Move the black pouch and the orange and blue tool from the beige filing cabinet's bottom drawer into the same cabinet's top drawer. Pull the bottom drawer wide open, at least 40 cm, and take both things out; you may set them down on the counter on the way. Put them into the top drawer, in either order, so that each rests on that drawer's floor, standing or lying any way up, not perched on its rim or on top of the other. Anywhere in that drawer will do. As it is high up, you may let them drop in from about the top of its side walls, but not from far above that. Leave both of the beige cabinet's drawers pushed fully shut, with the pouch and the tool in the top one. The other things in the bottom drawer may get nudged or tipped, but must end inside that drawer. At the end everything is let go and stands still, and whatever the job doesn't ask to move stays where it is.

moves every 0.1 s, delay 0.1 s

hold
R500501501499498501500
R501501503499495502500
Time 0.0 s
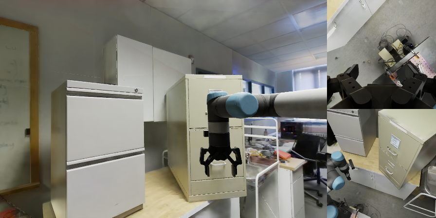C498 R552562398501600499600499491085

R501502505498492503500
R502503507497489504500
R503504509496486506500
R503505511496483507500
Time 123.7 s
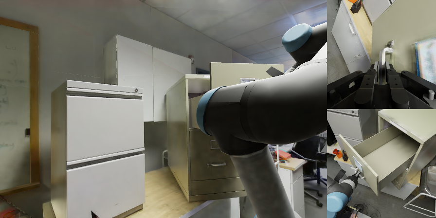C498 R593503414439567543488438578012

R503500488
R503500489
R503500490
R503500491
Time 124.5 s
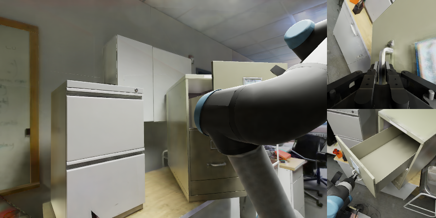C498 R594503410439567543488438578012

R502500495
R502500495
R502500495
R502500495
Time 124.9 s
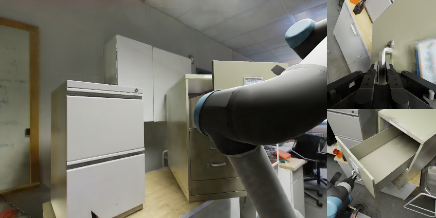C498 R594503409439567543488438578012

R502500495
R502500495
R502500495
R502500495
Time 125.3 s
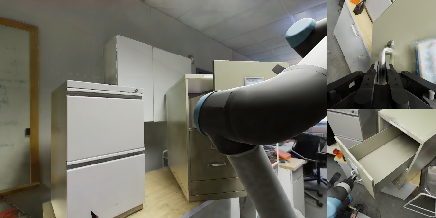C498 R594503408439567543488438578012

R502500495
R502500495
R502500496
R502500497
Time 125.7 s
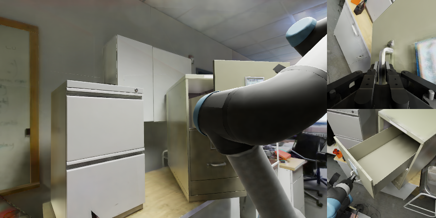C498 R594503407439567543488438578012

R502500498
R502500498
hold
hold
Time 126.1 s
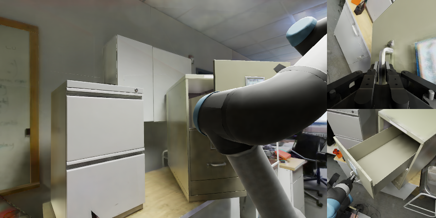C498 R594503407439567543488438578012

hold
R501500499500501499518
R501500500500501499518
R501500500500501499518
R501500500500501499519
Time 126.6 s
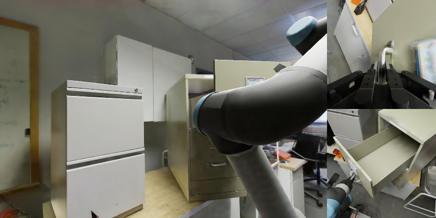C498 R594503407439567543488438578014

R501500500500501499516
hold
hold
hold
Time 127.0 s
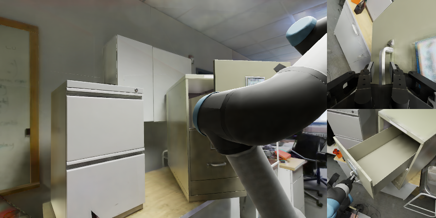C498 R595503407440567544488438578030

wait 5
R504496497
R507492495
R507492495
R510490493
R511488492
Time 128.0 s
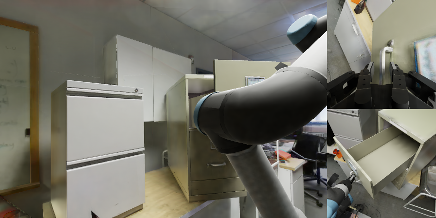C498 R596501406440567544488438578030

R510490493
R511488493500499500540
R512487492500499500540
R513485491500500500540
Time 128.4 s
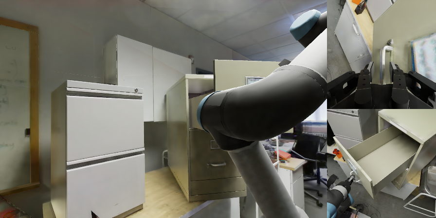C498 R598499404440567544488438578030

R513486491500500500540
R510489493500500500540
R507493496500500500533
R504496498500500500520
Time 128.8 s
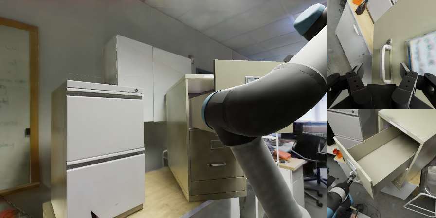C498 R601496402440567544488438578070

R503498499500500500515
R502498499500500500510
R502499499
hold
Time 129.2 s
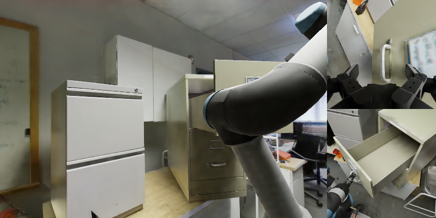C498 R601495402440567544488438578085

hold
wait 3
R500499501501499498500
R500494502504497490500
R501486503509493478500
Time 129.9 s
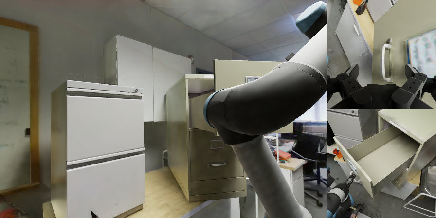C498 R602495402441567544487438577085

R500475504515487464500
R498462504520481450500
R494447504523475437500
R487431504524470426500
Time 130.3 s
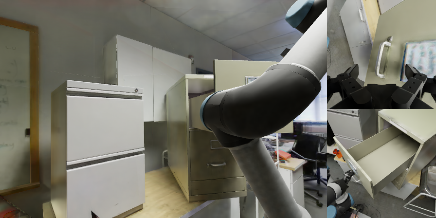C498 R602489403458577548459437566085

R476416503522466417500
R462403501519464410500
R446395498515463406500
R430391495510463406500
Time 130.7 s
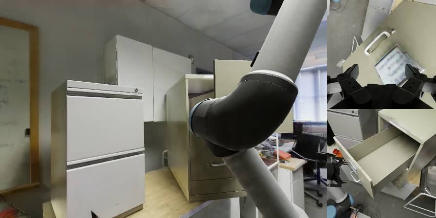C498 R597469403501582558411474538085

R440416495506473428500
R431420493502476431500
R425427492499479435500
R420432491498481437500
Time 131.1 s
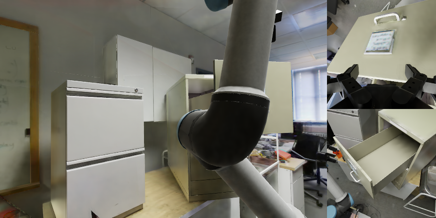C498 R582447402535567566407534516085

R423440491497484444500
R436455492497488456500
R455471494498492471500
R472483496499495482500
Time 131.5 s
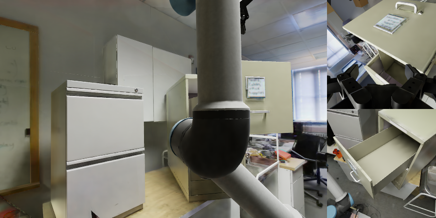C498 R566434400552549570429570504085

R483492498499497491500
R490496499500498495500
R493498499
R495499500
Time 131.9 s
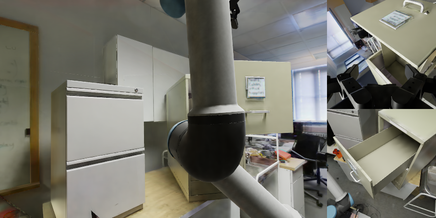C498 R563432399554545571434575502085

R496500500
R497500500
hold
hold
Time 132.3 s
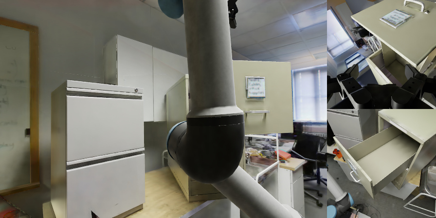C498 R562432399554544571435576502085

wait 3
R501501499500500502500
R499503495502498505500
R497505490504496509500
R495508483506493515500
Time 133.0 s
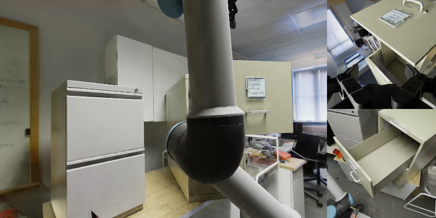C498 R561432399553545572434575502085

R493512478508490521500
R490517474508487527500
R487522472508485532500
R485528472506484536500
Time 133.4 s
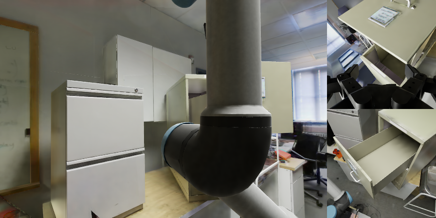C498 R559435393537548579421561500085

R482533472503483539500
R480539474500483540500
R477543476496483541500
R474547477493483540500
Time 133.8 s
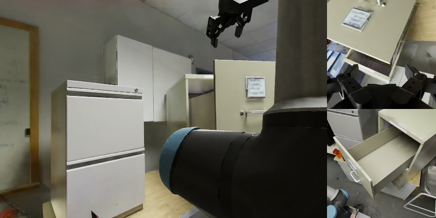C498 R555443387508554584406532488085

R471549479489484538500
R470549480487485534500
R470548481486487530500
R472543482486489525500
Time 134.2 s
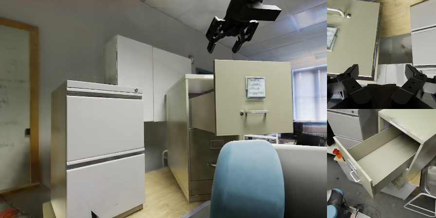C498 R549455382479559578403500474085

R476537484488491519500
R481527488491494513500
R488518492494496508500
R493510495497498504500
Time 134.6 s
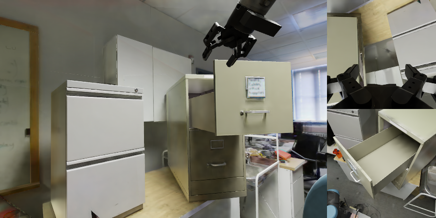C498 R543463378464562570407482468085

R496505497
R498502499
hold
hold
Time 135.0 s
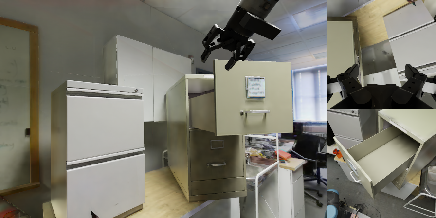C498 R542464378463562569407480468085

hold
hold
hold
hold
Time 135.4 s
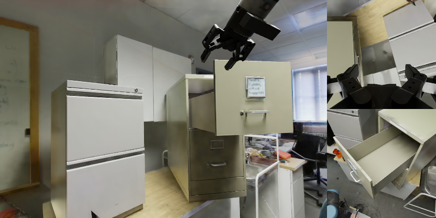C498 R542464378463562569407481468085

R501501502499500501500
R501506507495500503500
R501514515491499505500
R499525526485499507500
R493538536479498508500
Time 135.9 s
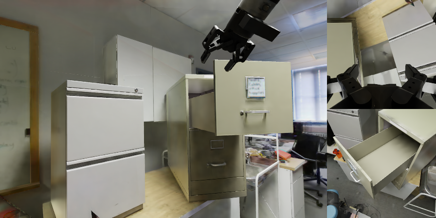C498 R542466379461564566408477468085

R483552544474498508500
R469567548470498507500
R452583547467499504500
R435598540465500500500
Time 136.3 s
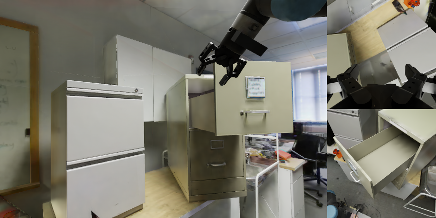C498 R538479390455574550411464473085

R443580528473500499500
R432589517473501495500
R423598503475501492500
R437579499480501493500
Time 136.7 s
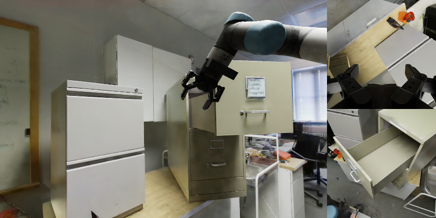C498 R523500397456584531410460483085

R429590487481501490500
R425596474482501488500
R440578476487501490500
R438584466488501488500
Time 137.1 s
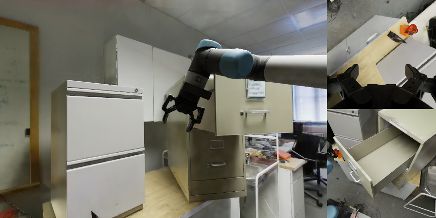C498 R507521394464592517407465490085

R441584459489501488500
R445584454491501487500
R452576454493501488500
R464560462495501491500
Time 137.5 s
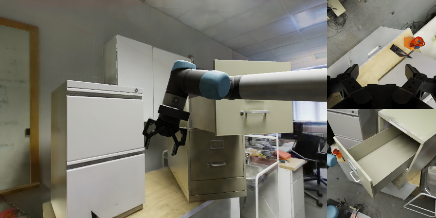C498 R493540384473596509404473494085

R476540473497500494500
R486524483498500496500
R492514491
R495508495
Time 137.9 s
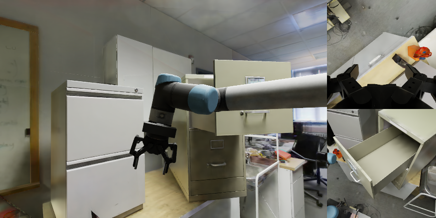C498 R488549378477597507403478495085

R497505498
R498503499
R498502499
hold
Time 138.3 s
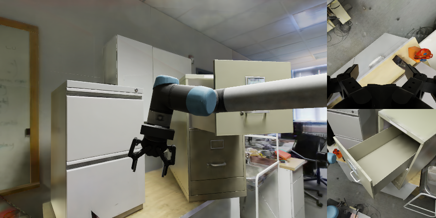C498 R487550378478597506402478495085

hold
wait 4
R497501504500502500500
R486506512498506499500
R469515525496513497500
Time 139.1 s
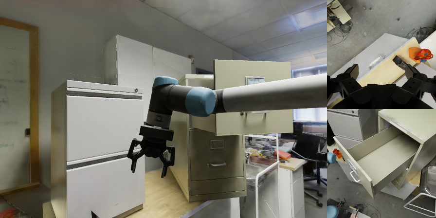C498 R487551378479598506402479496085

R449527539494521495500
R431543552493528493500
R416561561492534492500
R432553549494528493500
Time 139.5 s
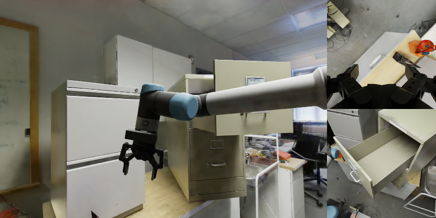C498 R474558388484599504402484515085

R427567551494530492500
R425580550494531492500
R423593550494533491500
R439577538496526493500
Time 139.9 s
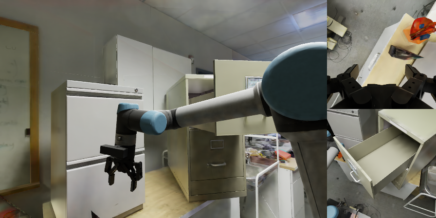C498 R456575400492600502409491540085

R444579534497525493500
R454572527498522493500
R463561521498518494500
R474544514499513496500
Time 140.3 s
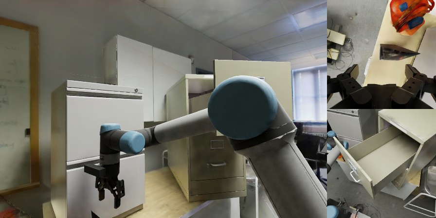C498 R443593408498600501419498558085

R484527508499508498500
R492515504500504499500
R496507502
R498503501
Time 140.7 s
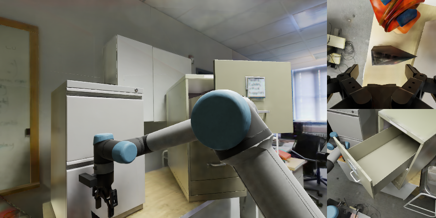C498 R440600410500600500423500563085

R499501501
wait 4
R499522500500499500500
R498561500500497500500
R499581499500496500500
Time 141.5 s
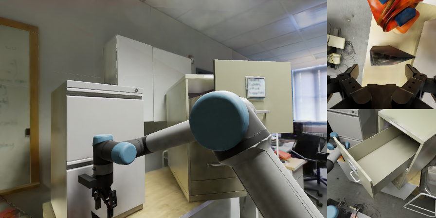C498 R439602410500600500422499563085

R500573498500496499500
R501553498500497499500
R502531498
R502517498
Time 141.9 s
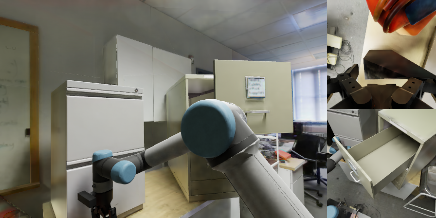C498 R439618410500600501421499561085

R502509498
R502505499
R501501499
hold
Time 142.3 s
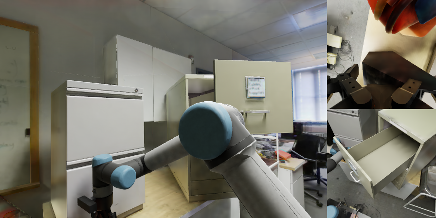C498 R439621410500600501420500560085

R500498500
R500497500
R500497500
R500497500
R499497501
R499497501
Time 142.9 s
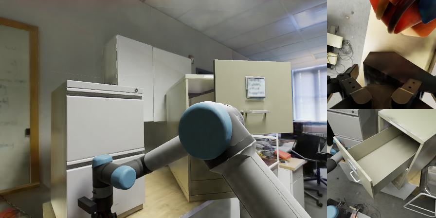C498 R439621410501600500420501560085

R499497501
R499497501
R499498501
R499498501
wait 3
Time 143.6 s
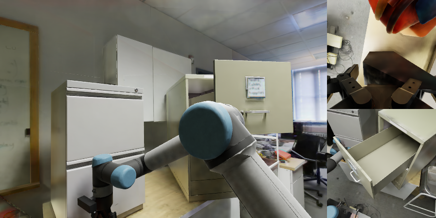C498 R439620410501600501420500560085

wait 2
R500500500500500500460
R500500500500500500460
R500500500500500500460
hold
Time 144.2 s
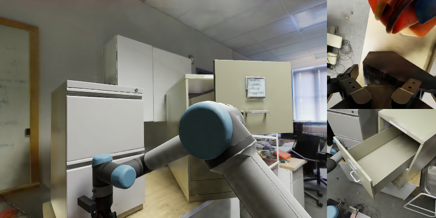C498 R439620410501600501420500560077

R500500500500500500460
R500500500500500500460
R501501500500500500460
R501501499499500500460
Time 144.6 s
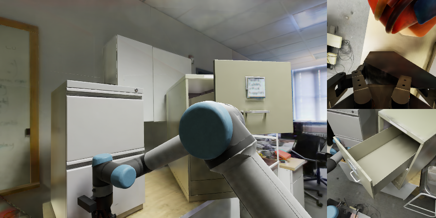C498 R439620410500600501420500560051

R501502499499500500460
R501502499499500500460
hold
hold
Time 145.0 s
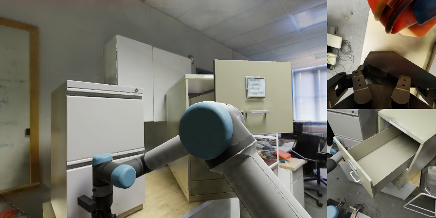C498 R439620410500600500420500560051

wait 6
R502495503502501499490
R504479513505503499490
R509453526511507499490
R516418543518512499490
R526381558526517499490
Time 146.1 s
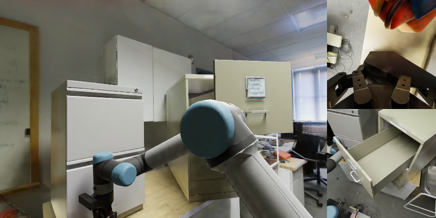C498 R440615413501600505422498563050

R523396549522515499460
R534369555527519500460
R527399540521515501460
R542367546527520502490
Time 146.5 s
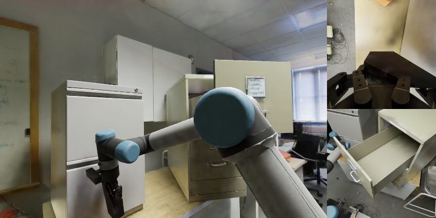C498 R447588426504597524432485571050

R534395535521515502490
R552357540528521503490
R543387530522516502490
R564349531529522504490
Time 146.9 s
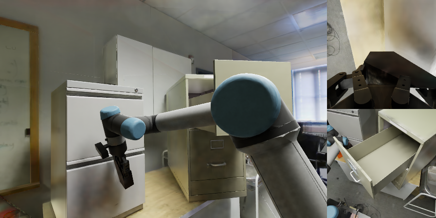C498 R457560435508591542443470576050

R552381522523518503490
R575345519530523506490
R560378512524518505490
R546408508518514504490
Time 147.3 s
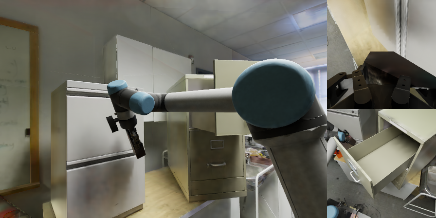C498 R471528441514580558456452576050

R567380502524518506490
R553406500519514504490
R582366493527520507490
R567392493521516506490
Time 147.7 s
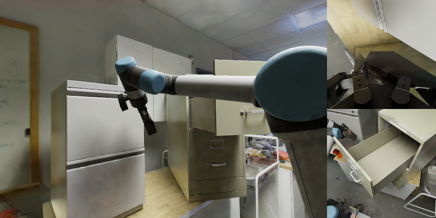C498 R484505441519570569468438572050

R590366483527521508490
R571396484521516506490
R590378474526520508490
R570407478520515506490
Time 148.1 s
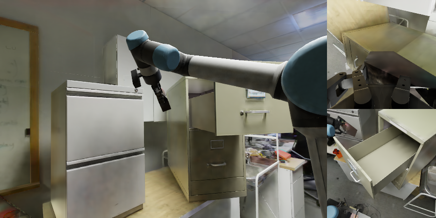C498 R503477438527557578482424562050

R583396469523517507490
R564421475517513506490
R571416469519514506490
R569421468518513506490
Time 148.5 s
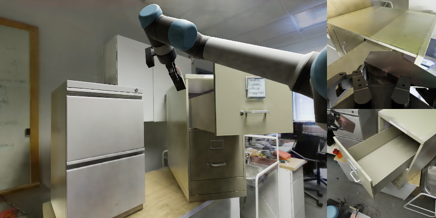C498 R520455432534546582493414551050

R560433471516511506490
R544451478512508504490
R529468486508505503490
R516481492505503502490
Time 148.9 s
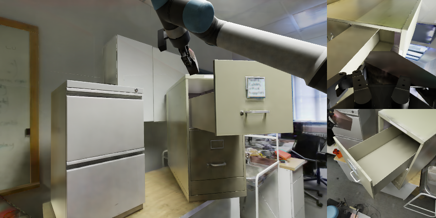C498 R533441426540537584500409541050

R509489496503502501490
R505493497
R504495498
R503496499
